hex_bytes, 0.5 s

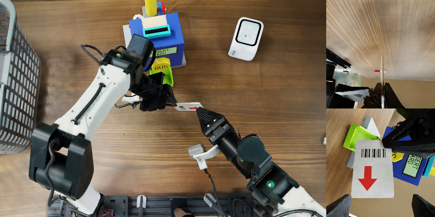R 110 726 198, -55 30 78, -38 -92 8, 65. L 24 750 242, 64 75 -15, 16 7 99, 2. Camera 903, 0 96 29, 100 0 0

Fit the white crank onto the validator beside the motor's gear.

4B37087028255A5BAF5C972089286F76C83599CFFF
